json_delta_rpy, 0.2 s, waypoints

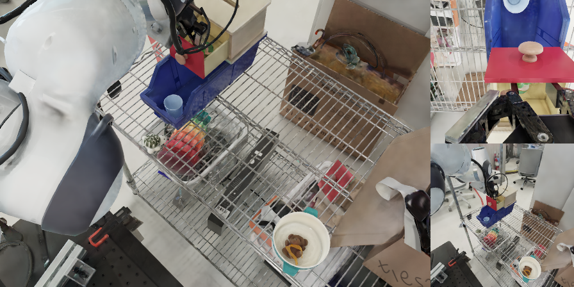R 718 306 227, 23 1 -97, -8 100 -1, 42. Camera 285 -218 925, 34 35 -87, 71 -70 0

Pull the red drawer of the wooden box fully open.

{"arm": {"position": {"x": -2.2, "y": 0.1, "z": -0.1}, "rotation": {"roll": 1.0, "pitch": -0.9, "yaw": -1.7}, "grip": 0.48}}
